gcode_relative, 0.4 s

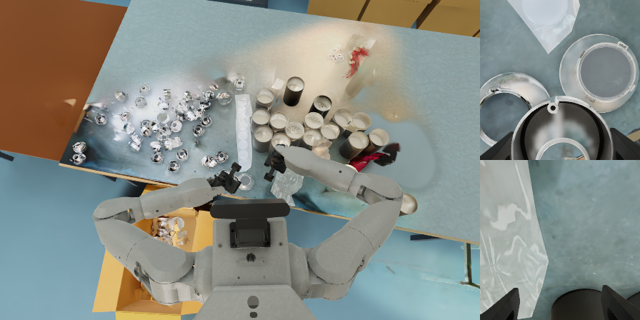R 465 -159 89, -1 -2 -100, 50 86 -2, 60. L 400 66 88, 33 -26 -91, -60 -80 1, 66. Camera 57 16 1399, 33 0 -94, -3 -100 -2

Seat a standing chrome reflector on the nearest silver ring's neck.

T1 G91 G1 X-0.2 Y0.6 Z0.4 A0.0 B0.0 C0.0 S59.6
T2 G91 G1 X3.8 Y-34.6 Z0.5 A0.0 B0.0 C-1.2 S60.0
